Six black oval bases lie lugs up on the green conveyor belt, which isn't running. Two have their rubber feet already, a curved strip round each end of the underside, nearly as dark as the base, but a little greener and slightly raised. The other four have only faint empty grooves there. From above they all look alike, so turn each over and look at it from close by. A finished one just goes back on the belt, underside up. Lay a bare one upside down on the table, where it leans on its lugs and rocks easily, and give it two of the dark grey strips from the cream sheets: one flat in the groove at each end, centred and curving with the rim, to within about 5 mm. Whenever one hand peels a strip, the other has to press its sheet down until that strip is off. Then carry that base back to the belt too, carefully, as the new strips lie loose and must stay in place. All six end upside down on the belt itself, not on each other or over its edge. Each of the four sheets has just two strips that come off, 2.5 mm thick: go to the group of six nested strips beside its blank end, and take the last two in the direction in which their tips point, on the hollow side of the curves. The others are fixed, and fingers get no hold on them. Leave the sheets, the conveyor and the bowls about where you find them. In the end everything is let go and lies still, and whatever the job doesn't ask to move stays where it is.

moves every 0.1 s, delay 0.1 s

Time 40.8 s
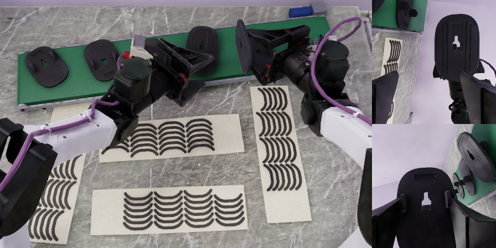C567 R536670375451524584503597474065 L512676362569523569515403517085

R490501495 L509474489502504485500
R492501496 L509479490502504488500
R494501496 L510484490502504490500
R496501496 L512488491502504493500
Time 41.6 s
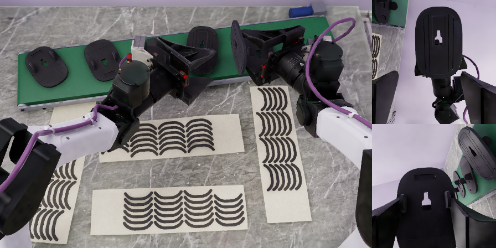C567 R533670375450524583503597474065 L514671361571513569502401517085

R498500498 L507492493502504497500
L507493493502504497500
L506493493502504498500
L505495494501503498500
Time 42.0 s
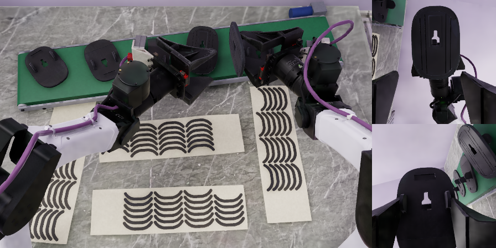C567 R532670374450523583502597474065 L514670360572512568501401516085

L503498496
L501499498
hold
hold
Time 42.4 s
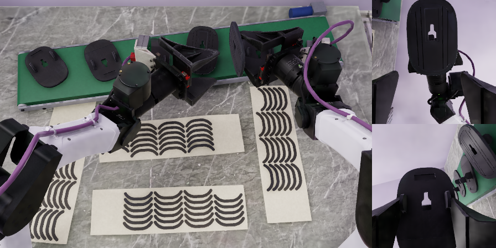C567 R532670374450523584502597475065 L516669359574510567499401515085

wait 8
L503499499500501501500
L506499498500502501500
L516497494499505502500
L525494491498508502500
L534491490498511503500
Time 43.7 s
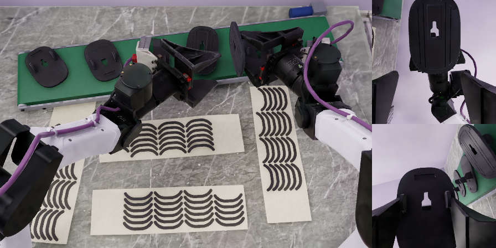C567 R532670374450523584502597475065 L516669358574511566500401516085

L537488490499513503500
L527494494499510503500
L520500496498508504500
L516503499498506504500
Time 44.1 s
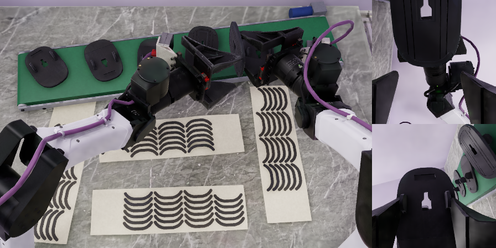C567 R532670374450523584502597475065 L527666354581512557503402518085

L513502504500504503500
L510501506501502502500
L505501510502498502500
L503501514502496502500
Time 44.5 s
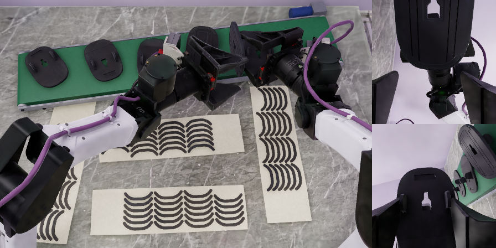C567 R532670374450523584502597475065 L530668354583515554505402520085

L502498513502496501500
L501496515503495501500
L500495515502494501500
L500494517503493501500
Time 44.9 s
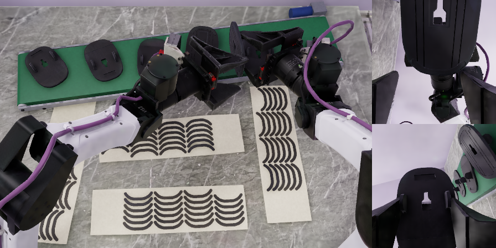C567 R532670374450523584502597475065 L530669355581516556505402521085

L500494518502493501500
L500495518502492501500
L500496515502494501500
L500497513502495501500
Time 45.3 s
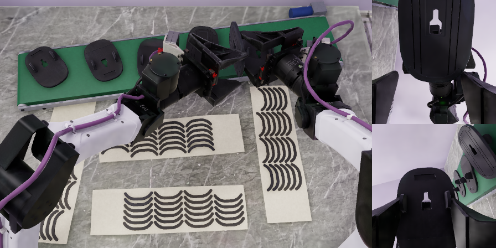C567 R532670374450523584502597475065 L530669358579516559505402520085

L499497512501495501500
L500497512501496500500
L499496511501496500500
L499496511501496500500
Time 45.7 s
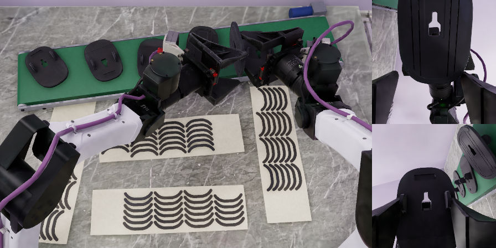C567 R533671374451524584502597474065 L530669359578516560505402520085

L499496511501496500500
L499496511501496500500
L499497509501497500500
L499497505
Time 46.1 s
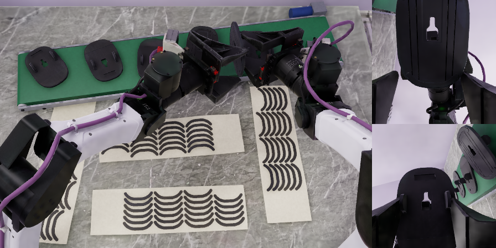C567 R533671374451524584502597474065 L530669360577516562504402519085

L499498502
hold
hold
hold
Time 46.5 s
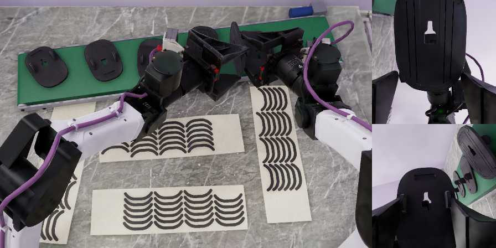C567 R533671374451524584502597474065 L530668361576516563504402519085

L500499500500500500480
L500499500500500500480
L500499500500500501485
L499500500500500500487
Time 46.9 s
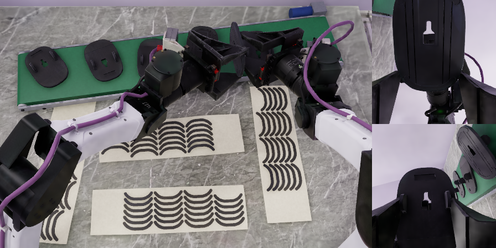C567 R533671374451524584502597474065 L530668361576515563504402519079

R500498500501500500522 L499499500500500500487
R500498500501500500522 L499499500500500500487
R500498500501500500520
L500497499
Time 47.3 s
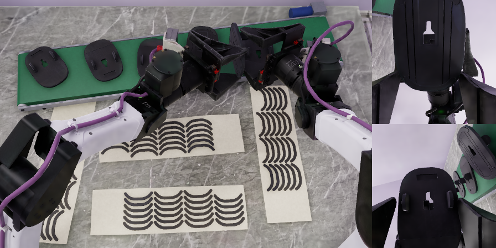C567 R533670374451523584502597474085 L530669361576516563505402520079

R503499499 L500497499
R506500499 L500496499
R514500497 L498496500
R520500496 L496496500
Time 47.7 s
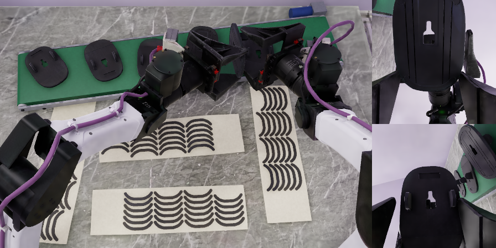C567 R533670374450523584502597475086 L530669361576517563505402520079

R523501492501498497500 L490496498502501501490
R522500490503497494500 L485496496
R508503484504494489500 L471496491503501506490
R495506480505492485500 L461493484504502510490
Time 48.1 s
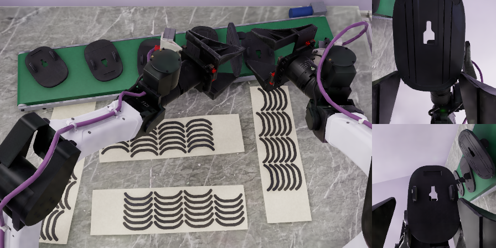C567 R538668372450521584505597478086 L527671362575518564506402521079

R492509483503493487500 L468486483505503508490
R489513484503493486500 L467482481507503510490
R484516483503492485500 L466491478507504513490
R480517481503491483500 L460504473504504518490
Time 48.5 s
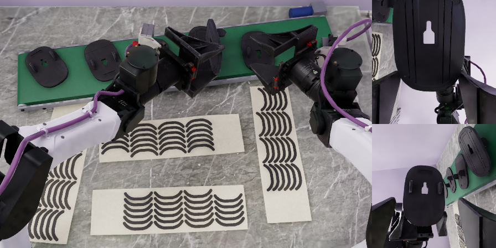C567 R537667368448521582517597486086 L516667361572521566512402517079

R486514485501494487500 L470505478503505515490
R488513487502494487500 L468505480504504515490
R489515487502495486500 L466509478504505516490
R485518484503494484500 L459515473503505519490
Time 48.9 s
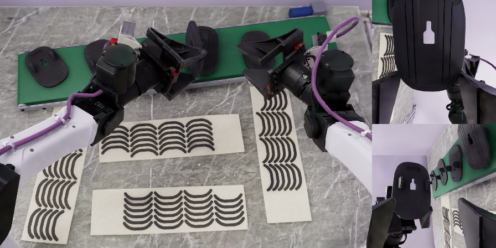C567 R532667363443523579530595493086 L505666358569527567525404513079

R487517486501495486500 L468510476502505516490
R489516487502496486500 L467508478503504516490
R490517488502496485500 L466512476503505517490
R488518486503495483500 L460519472502505519490
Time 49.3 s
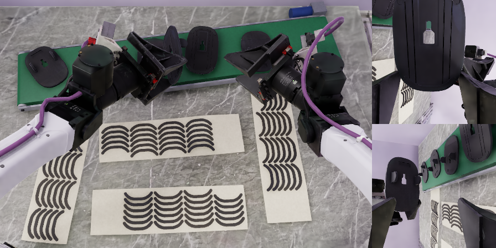C567 R526669359440526576541591501086 L494667354565534568538408509079

R490517488502496486500 L467516476502505516490
R490517487502496486500 L466515477502504516490
R491518487502497485500 L466517476502505517490
R488519485503496483500 L460521473502505519490
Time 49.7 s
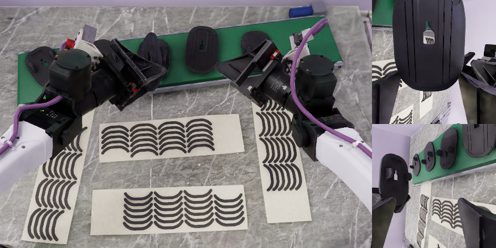C567 R522670355439529574551586509086 L483669350560540569551414506079

R491517488502497486500 L468517477501505515490
R491518488503496484460 L467517477502505516490
R491520487503496483460 L467519476501506517490
R488520485503495482460 L465522473501506517490
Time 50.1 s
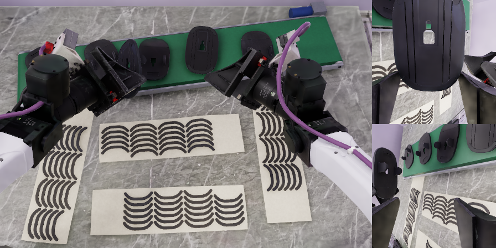C567 R517671351438532572560578518061 L471671347554546571563422503079

R486519482505494481460 L460521473501505518490
R486519483505494480460 L460522473502505518490
R489519485505495480473 L464522474501505517490
R488520484505495479500 L464523474501506518490
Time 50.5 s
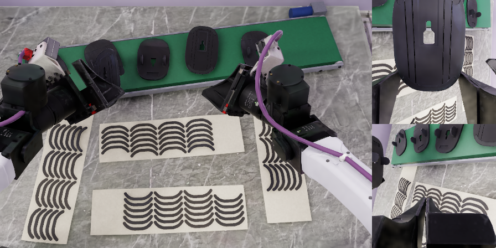C567 R510673346437536568569567528002 L458674343546551573574433500079

R488519485506495479500 L463524474500506518490
R490515487506496481500 L467523476500506517490
R489513487507495480500 L466524475500506517490
R489512488508495479500 L466524475500507517490
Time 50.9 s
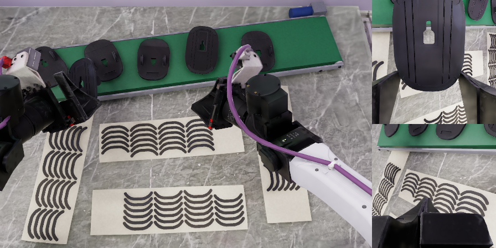C567 R504677339437543565576553538000 L445677339537555575584446498079

R489510489508496481500 L471523476500506515490
R487508489509495481500 L469523476500506515490
R486506491510495480500 L469524476501507516490
R488504494509496482500 L474523478500507514490
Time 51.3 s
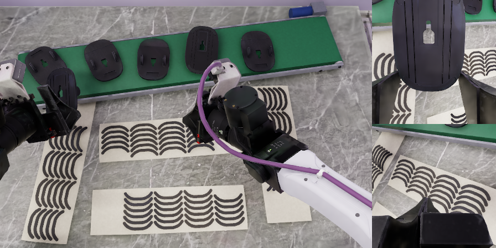C567 R499681333439549563579537548000 L434681335529557577591459496079

R486505492509495481500 L471524478500506515490
R487510491509495479500 L472524478500507515490
R489513493507496480500 L478523480500507512490
R487516491508495478500 L475524480500507513490
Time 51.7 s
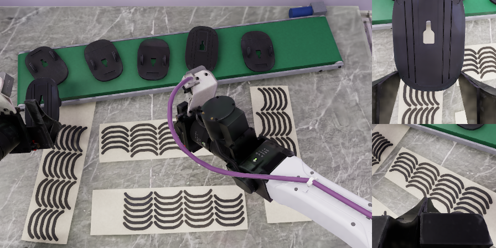C567 R492680328440551562578520559000 L422685331520559578596473496079

R486519490509495476500 L475526481501507513490
R490516493507497480500 L483522484500507510490
R487516490508496478500 L480522485502507511490
R487516491509495477500 L480520488503508512490
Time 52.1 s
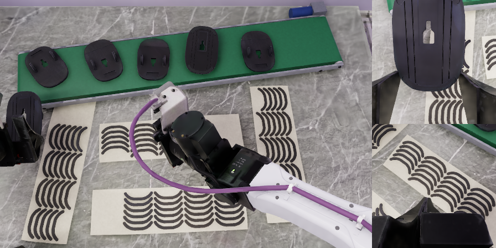C567 R486683323443555561574503567000 L412691326512561578599485496079

R482517487512494474500 L480526487503508512490
R479519482512492472500 L482528489503507510490
R482520483513492470500 L490526493504508508490
R483519485513493470500 L494526496504508507490
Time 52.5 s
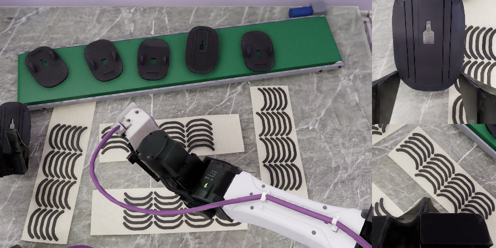C567 R478686316448560561565482574000 L403697322506561579600496495079

R484519486514493470500 L499524498503507504490
R485520485514493470500 L502523500502506503490
R486521484515492470500 L505519501502506501490
R486520484515492469500 L505518501502505501490
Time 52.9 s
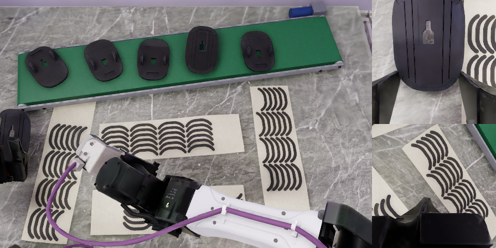C567 R469690309454564562549460578000 L401704321505561579600501493079

R486520484515492469500 L506516500502505500490
R486519485515493470500 L507515499502504499490
R496516492512496476500 L507511498502504499490
R500517495511497478500 L507510498501504498490
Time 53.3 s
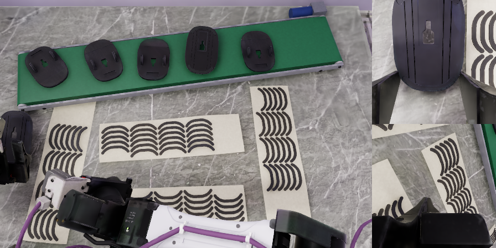C567 R460694302461566564528443577000 L400707322505560580600503492079

R503516498510498480500 L508509498501504498490
R498515498510498482500 L509510497500504498490
R499514496508499485500 L510510496500504498490
R502515497507499486500 L509509496500504498490
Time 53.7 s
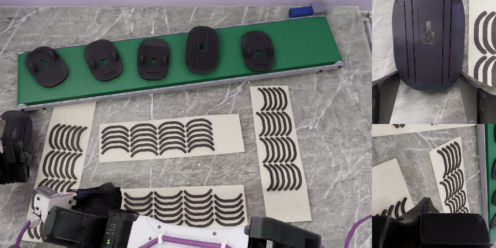C567 R457698300466567566516435574000 L400708322505559581600503492079

R504513500507501488500 L509509496499504497490
R504513502506501490500 L509510496499504497490
R504514502506501490500 L510510495499504497490
R504513501505501491500 L509508496500503498490
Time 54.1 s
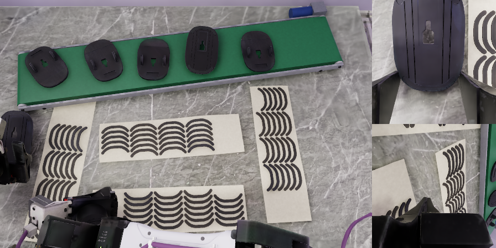C567 R456700298468567567510432573000 L401709322506559581600503491079

R504513502505502492500 L506505497
R504513502505502493500 L503501500
R504511503505502494500
R503509503504502495500
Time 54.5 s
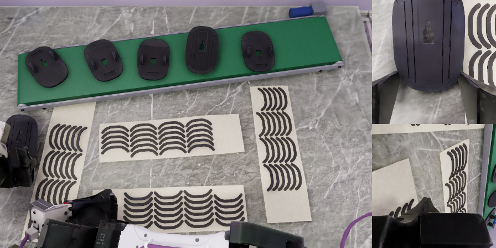C567 R456702298469568567507432573000 L402710321508559581599501489079

R503508503504502495500
R504508503504503495500
R504508503504503495500
R504508503504503495500
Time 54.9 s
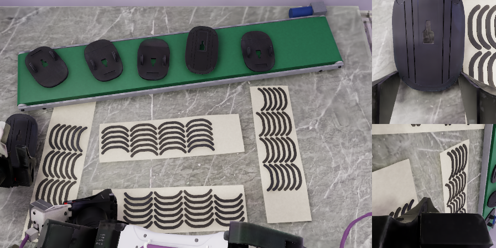C567 R456703298470567567507431572000 L402710321508558581599502489079

R504507503503502495500
R504503502502502497500
R503499501
R502497501
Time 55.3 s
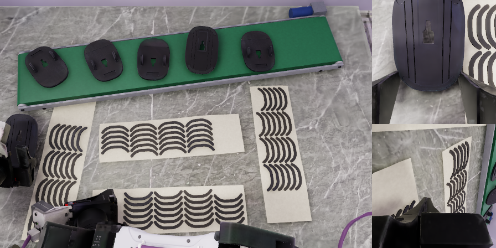C567 R457705299473567570505429570000 L402710321508558581599502489079

hold
hold
hold
hold
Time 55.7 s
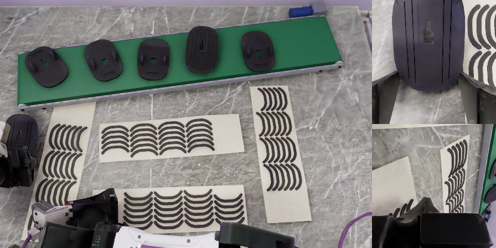C567 R458705299474566570505428570000 L402710321508558581599502489079

hold
L500503499498500499490
L500506498497500498490
L501511496495500497490
